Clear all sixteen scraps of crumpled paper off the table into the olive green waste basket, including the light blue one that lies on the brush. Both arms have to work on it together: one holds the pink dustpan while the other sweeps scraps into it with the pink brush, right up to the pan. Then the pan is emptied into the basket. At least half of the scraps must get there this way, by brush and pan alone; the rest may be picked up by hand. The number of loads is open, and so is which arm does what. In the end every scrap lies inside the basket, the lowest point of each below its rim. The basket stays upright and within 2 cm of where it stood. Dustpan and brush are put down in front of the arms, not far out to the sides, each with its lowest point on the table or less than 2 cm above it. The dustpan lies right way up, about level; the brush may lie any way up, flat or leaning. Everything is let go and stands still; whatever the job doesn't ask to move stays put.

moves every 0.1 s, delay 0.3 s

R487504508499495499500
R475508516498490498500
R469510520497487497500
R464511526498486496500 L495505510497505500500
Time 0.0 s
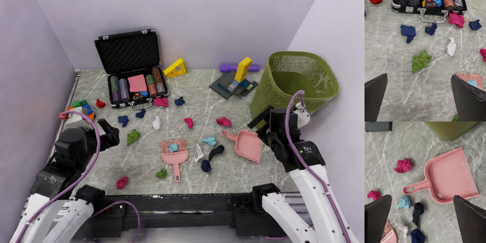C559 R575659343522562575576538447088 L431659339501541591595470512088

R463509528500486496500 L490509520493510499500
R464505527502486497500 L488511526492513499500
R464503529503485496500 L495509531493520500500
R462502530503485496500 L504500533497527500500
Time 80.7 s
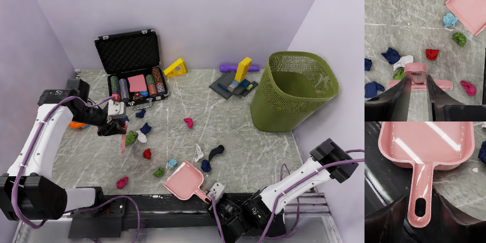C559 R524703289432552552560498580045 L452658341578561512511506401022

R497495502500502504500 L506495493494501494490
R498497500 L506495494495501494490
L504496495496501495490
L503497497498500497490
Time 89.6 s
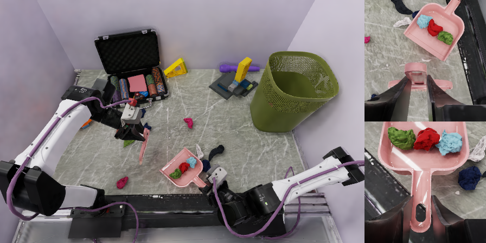C559 R520686299434545561569503572026 L471654332587548487485500401022

R480512527501481499490 L477505514501485501490
R475509525501477501490 L477505514501486501490
R475506512500477502490 L484504511501490500490
R473505511501473503490 L485504511501491500490
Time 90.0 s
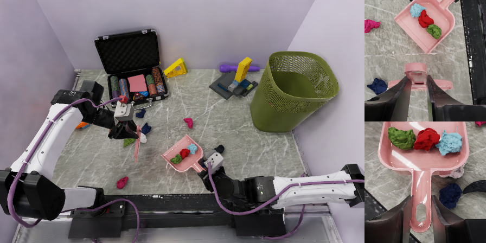C559 R519686314439546565572498569026 L463656337587549501502499400022

R471502512501470504490 L486505511500491500490
R474500515501472505490 L486505510501491500490
R474500519502471505490 L485504511501491501490
R467491518503467508490 L485504510501491501490
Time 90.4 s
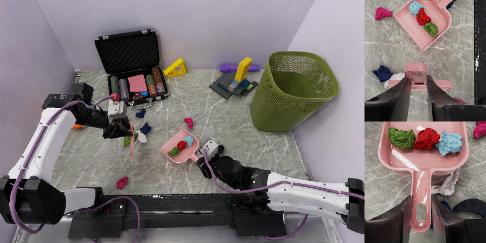C559 R517688324434547558565497576026 L458656339587549511513499401022

R463480522505467511490 L485504510501491501490
R461473529507467513490 L484505510501491501490
R460473528508465513490 L484504511501491501490
R463477524507466512490 L485504511501492501490
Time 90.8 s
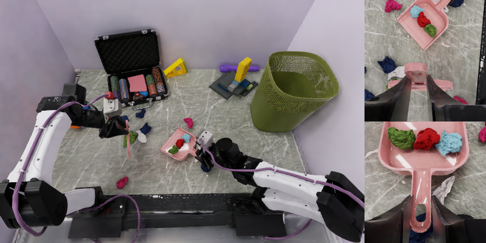C559 R517696335431555547555499583026 L453657342585549519523499403022

R466480524506466511490 L484504511501491501490
R467482523505466511490 L484505511501491501490
R471484515505470510490 L486504509501492501490
R477491502503474508490 L485504510501492501490
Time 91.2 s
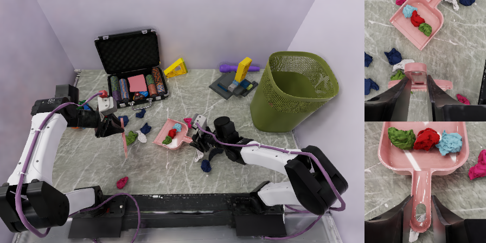C559 R511693347421551535541500591026 L449657344583549526531499405022

R484498490501479507490 L484504511501491501490
R488503484499482505490 L482504512501490501490
R491505486499486504490 L482504512501490501490
R493506485498488502490 L482504512502491501490
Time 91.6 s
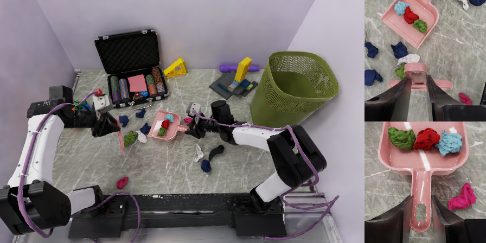C559 R506691358415546523525497597026 L444658346580550533539499408022

R495507486498489501490 L483504512502491501490
R496509487498490500490 L483504511501491501490
R496511487498491499490 L484503511501491501490
R496509488498492499490 L484503511502492501490
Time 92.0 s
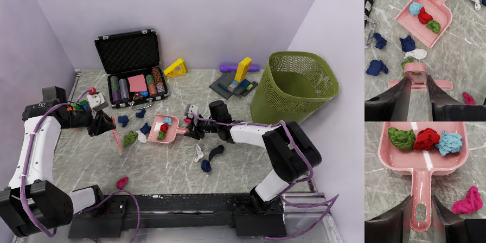C559 R505694357414548518519497598026 L439658348577550541548498412022

R496507489498493499490 L484504511502492501490
R496503491499493500490 L485505511502492501490
R495502490499493501490 L486506511502493501490
R494502490498492501490 L491516512503494501490
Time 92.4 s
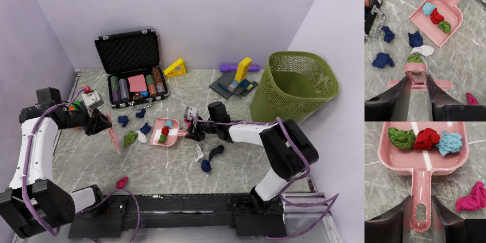C559 R506698357417553516517497598026 L434659350572550548556498417022

R494502489498493501490 L494525513503495500490
R494503489498493501490 L499533513504496500490
R495504487497493501490 L502534515505498500490
R495505487497493501490 L508526519507503500490
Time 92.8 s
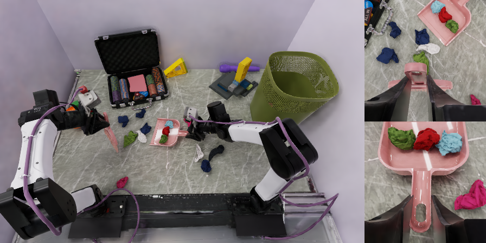C559 R506698357418554516517496599026 L432663351570550551561497421022

R495505487497493501490 L515519523509509499490
R495505487497494501490 L524509526509516498490
R495505486497494501490 L532506526508522496490
R495505486497494501490 L541501523507527496490
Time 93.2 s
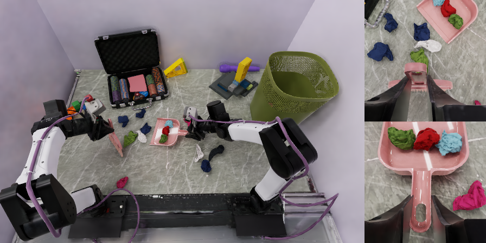C559 R506698358418554516516496599026 L433673353570549552562495421022

R495505487497494501490 L544496522507529497490
R496504487497494502490 L548494517507530497490
R497502489497495502490 L550494512505531497490
R498500492498497502490 L549495505504530496490
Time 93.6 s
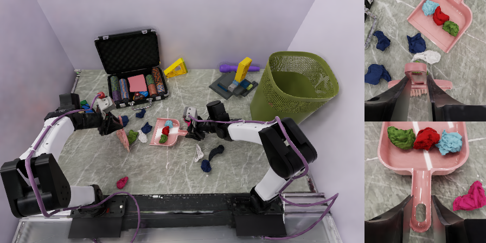C559 R506699357418555515515496599026 L442676359579547539546496411022

R499499495 L548495501503528496490
R499499496 L544496496502525495490
R500499498 L541495494501523495490
L544494493501521495490
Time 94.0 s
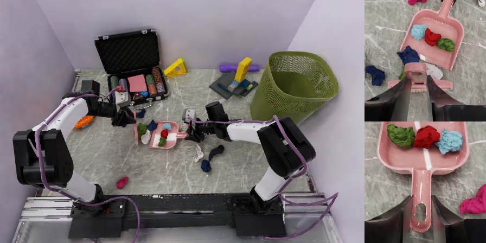C559 R505700355417555511512498599026 L456676364587547516519499402022

L548493492500519495490
L527482493500511495490
L505471496500504495490
L485464501500498495490
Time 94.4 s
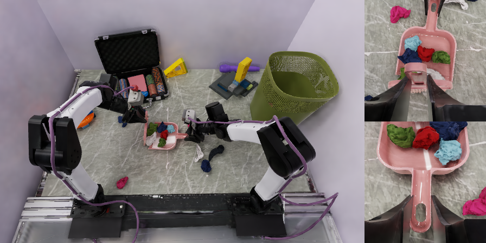C559 R505700354417554510510499599026 L468675363588547498498500400022

L472465501500493495490
L466466497500491494490
L472471494501492494490
L470475493502491494490
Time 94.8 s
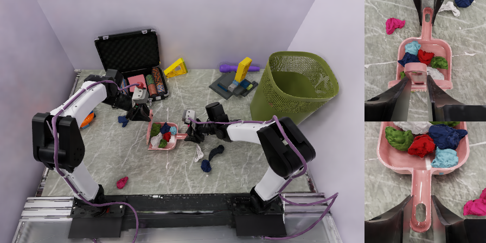C559 R505700354416554509510499599026 L469669364588547495495499400022

L472480492503491495490
L472485492502491495490
L482489493501494495490
L489486494501497495490
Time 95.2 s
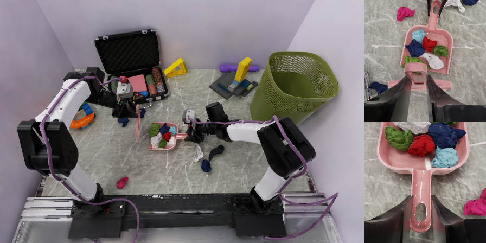C559 R505700354416554509511499599026 L458664363588547505506499400022

L495485494501498495490
L495482494502498495490
L495479496503498495490
L495478497504498495490
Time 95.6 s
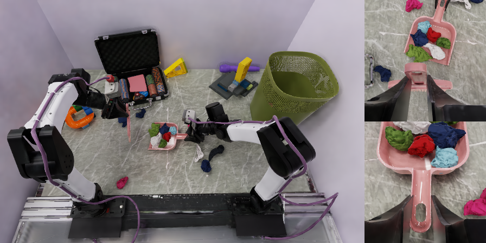C559 R505700354416554509511499599026 L450662362587547512515498401022

L497478498504499495490
L498479499504499496490
L498479499504499496490
L498479499504499496490
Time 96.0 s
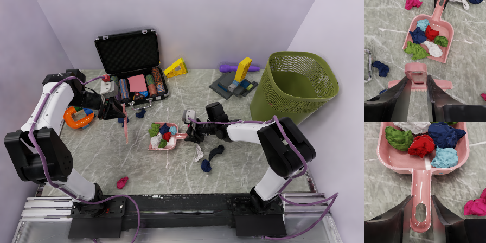C559 R505700354416554509511499599026 L447660361587547515519497402022

L500482499504500496490
L501484500505501496490
L503487500505501496490
L504488501505501496490
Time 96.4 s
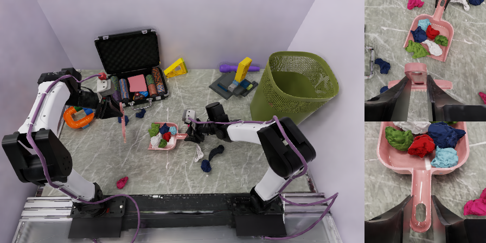C559 R505700354416554510511499599026 L445657360587547517521497402022

L504488501505501496490
L504488501504501496490
L503489501504501496490
L502491501503501497490
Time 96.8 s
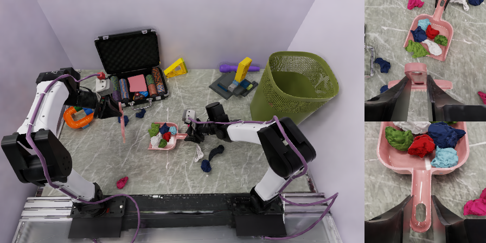C559 R505700354416554510511499599026 L445657360587547517520498402022

L502495500
L501498500
hold
hold
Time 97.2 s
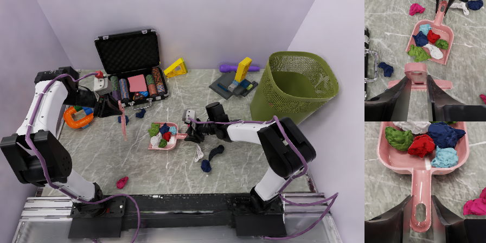C559 R505700354416554510511499599026 L446654360588543518520501402022

hold
hold
R498494500500500501490
R498488500500500503490
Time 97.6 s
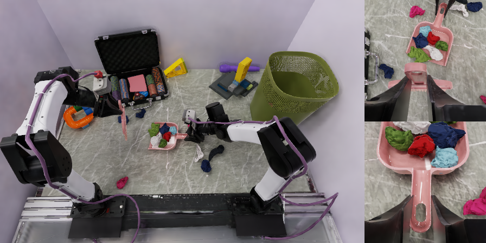C559 R505700354416554510511499599026 L446654360589543518519501402022

R496477500501500506490
R494468500501500509490
R491458499501499514490
R490452498500499517490
R490453498500499519490
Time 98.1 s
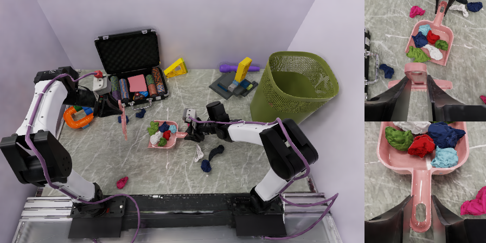C559 R505696355415552512512497599026 L446653360589543518519501402022

R502455498500502515490
R514460498499505512490
R524461499499508509490
R519472498499505506490
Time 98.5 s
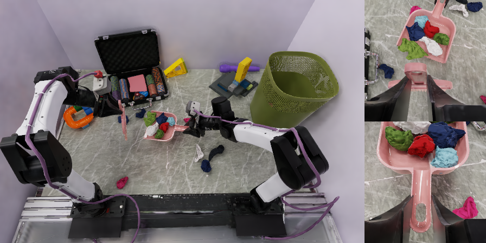C559 R503684356410540515515496599026 L446653360589543518519501402022

R521479497497506503490
R525486496494507501490
R531485496493509500490
R526488497494507500490
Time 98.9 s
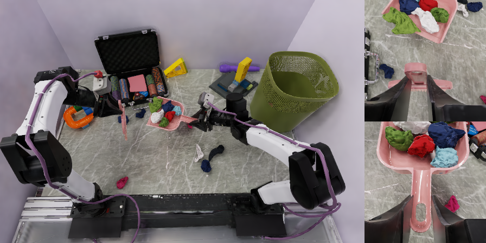C559 R510670358408530525524493597026 L446653360589543518519501402022

R525486497494508500490 L512502499
R526487499493508500490 L525502498500498500490
R531481501493510500490 L535503496
R525480503496508501490 L530501496
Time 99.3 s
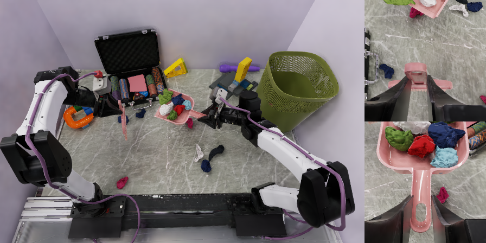C559 R520662358411529535535493594026 L446654360589543518520500402022

R523473504498508501490 L528499501501496501490
R523472504498509501490 L527503506500494502490
R528469505497511501490 L532509504499494502490
R523474505497509501490 L527506504500495502490
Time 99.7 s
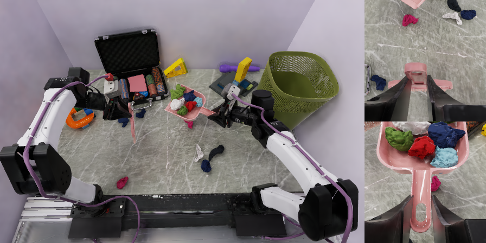C559 R528658358415530543544496590026 L456653357590541516518500402022

R523472506498509501490 L526502507502493502490
R525474507497510501490 L527501509502492502490
R530471508496512501490 L533504506502493502490
R524474507497510501490 L527503506502494501490
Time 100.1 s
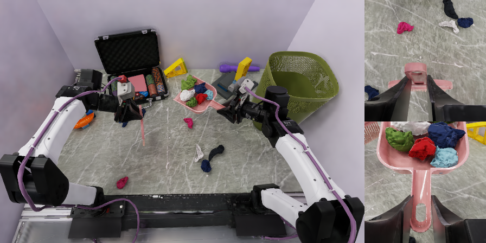C559 R537649359420528553554496584026 L466654356589542517519498402022

R524473506498510501490 L526502509503492501490
R525474506497511501490 L527501510504491501490
R532471509497514501490 L533501508504492501490
R526474508498512500490 L528499507504493500490
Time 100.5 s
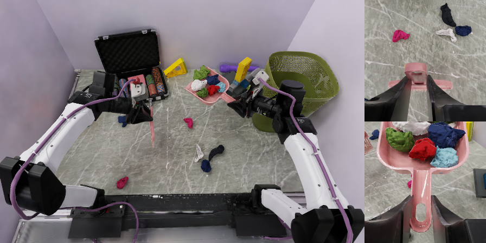C559 R545642361426528561563497578026 L475655355589543516520497402022

R527476508498513500490 L528498510505492500490
R529479507496514500490 L530500511504491500490
R534477508496516501490 L535501510504491500490
R540474509497519501490 L542503508504492500490
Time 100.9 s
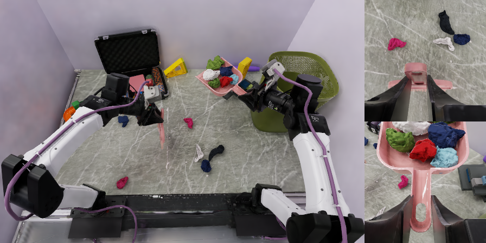C559 R554633363434528570572496569026 L486655354588544518522497402022

R541477510497519501490 L544505511503490500490
R538484509495518501490 L540506514503490500490
R539486509495519501490 L542502515504489499490
R540488509495519501490 L544496517505489497490
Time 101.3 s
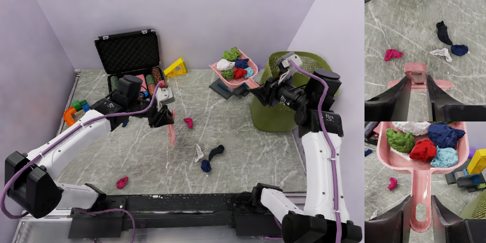C559 R563625364445528579582496558026 L496655351587545519523498403022

R537490508496518501490 L543490518506489496490
R539492508496519501490 L546489517507490496490
R541494508496520501490 L547489517507489496490
R539495508496519501490 L545490516506490496490
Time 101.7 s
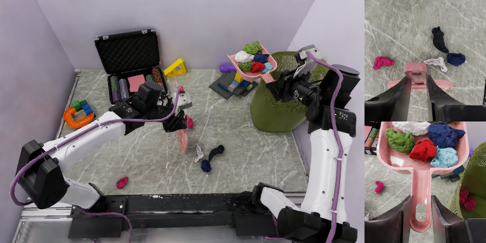C559 R574620365460529587591498542026 L508660350585548520525496403022

R541494509497520501490 L547490515506490495490
R542494510497521501490 L547490515506489495490
R540494510497520501490 L544489515506490495490
R539496512495520501490 L547489513506490495490
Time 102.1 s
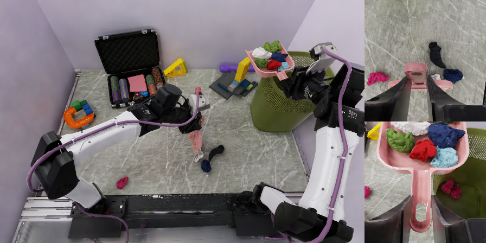C559 R584619366477532592597499525026 L521660349584549523528497404022

R538499513494520501490 L548489513505490495490
R534500513493518501490 L546489513505490494490
R529506513489517503490 L547491512505490495490
R524510513486515504490 L547492510505490495490
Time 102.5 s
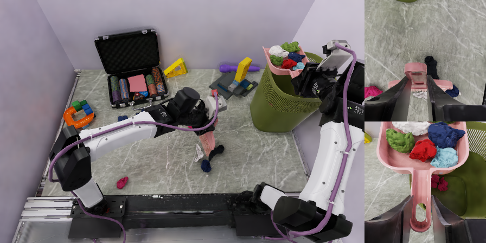C559 R595618368495536593600500505026 L535660349583549526531498405022

R520512512486513504490 L545491511505490495490
R512511509491516519490 L546492509504490496490
R505509505497521533490 L545495508503490496490
R502502503502523539490 L542496509503490497490
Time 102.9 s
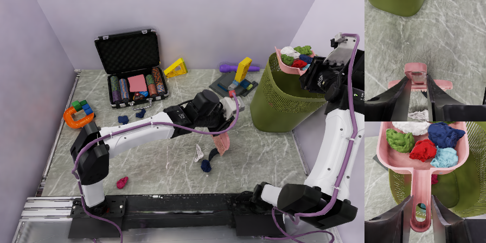C559 R602619371506544590600502492026 L547660349583548529533499406022

R502497504506529550490 L542503507502491497490
R501496506508533558490 L541508505502490498490
R498497507507525548490 L530507506502491498490
R497499508508527552490 L515515505502492498490
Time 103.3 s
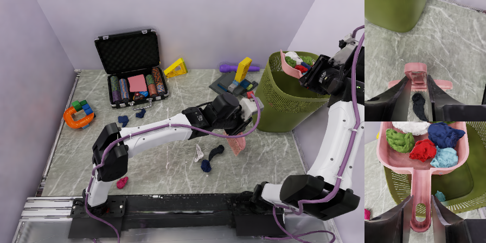C559 R604622371510551585593526474026 L561659348583546531535499407022

R496500508509529557490 L500521505502493497490
R497500508511535566490 L493525507503493496490
R499495508512538570490 L491526506504493495490
R500492509514540572490 L485505503506496491490
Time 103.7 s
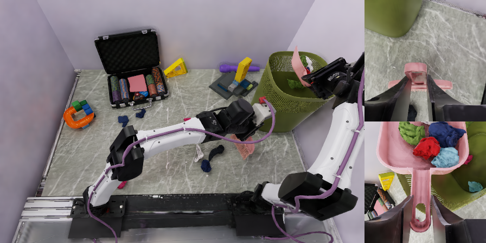C559 R605622371511551585560565453026 L569664346582548532537499407022

R501490509514540573490 L477491499506499490490
R502491509511530554490 L464492493505503493490
R503491509508519534490 L459493489504507496490
R505492510506509517490 L467494493503507496490
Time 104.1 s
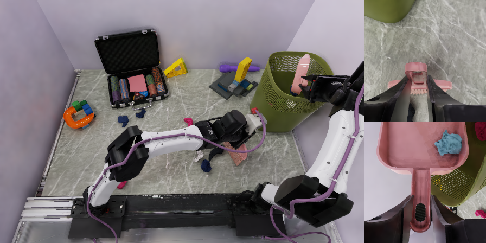C559 R604624370511551585490586450026 L565676345581549532538499407022

R504497509504504509490 L466494494503508496490
R502500508502502505490 L465495493503509496490
R502501507501500503490 L468495493503508497490
R502501506 L464495493503509497490
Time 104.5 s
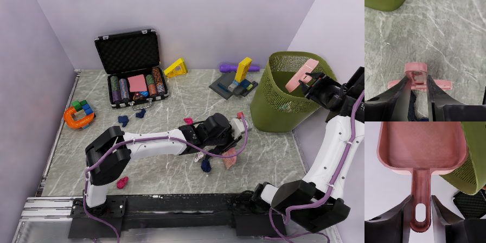C559 R605621371511549587451579462026 L553676340584547526531498405022

R501503505 L463495493503510497490
R501503504 L466496493504509497490
R500502502 L463495494504509497490
L462495494504511497490
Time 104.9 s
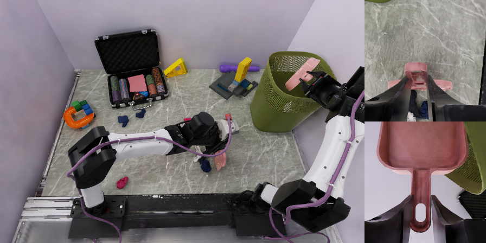C559 R605621372511548587449578464026 L543676337586547519523498403022

L466496495504510498490
L463496496503510498490
L461497495503511498490
L465497494503511497490
